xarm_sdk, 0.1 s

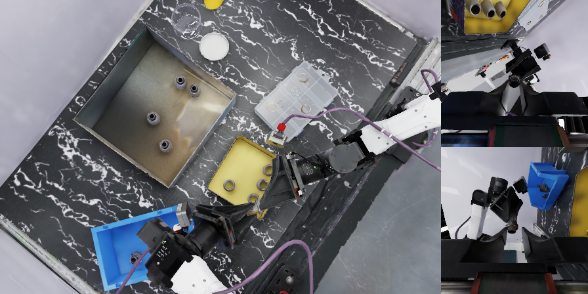R 192 117 210, 58 81 -1, -1 -1 -100, 38. L 208 153 218, -18 -82 -54, 68 -50 54, 26. Camera 274 166 1027, 8 -11 -99, -80 -59 0
right.set_servo_cartesian([192.4, 116.9, 209.8, -90.7, 0.3, -35.5])
right.set_gripper_position(350)
left.set_servo_cartesian([208.3, 153.3, 218.0, 135.2, 40.6, 21.2])
left.set_gripper_position(240)

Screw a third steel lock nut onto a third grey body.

right.set_servo_cartesian([191.4, 110.1, 212.6, -89.7, -0.9, -36.7])
right.set_gripper_position(347)
left.set_servo_cartesian([210.7, 156.2, 214.9, 135.4, 39.5, 21.7])
left.set_gripper_position(0)
